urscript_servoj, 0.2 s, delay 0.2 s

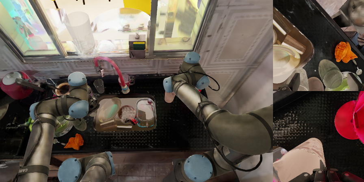R joints -75 -93 -115 -61 95 39, 486 -294 253, 1 6 -100, -42 -91 -6, 3. L joints -78 -64 -127 -82 99 146, 292 270 316, -12 12 -98, -70 70 17, 88. Camera -115 -31 1179, 55 1 -84, -2 -100 -2
servoj([-1.3089, -1.6228, -2.0148, -1.0570, 1.6536, 0.6856]) # right
rq_move(246) # right
servoj([-1.3675, -1.1213, -2.2196, -1.4396, 1.7197, 2.5547]) # left
rq_move(0) # left

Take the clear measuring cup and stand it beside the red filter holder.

servoj([-1.3075, -1.6255, -2.0070, -1.0706, 1.6507, 0.6868]) # right
rq_move(178) # right
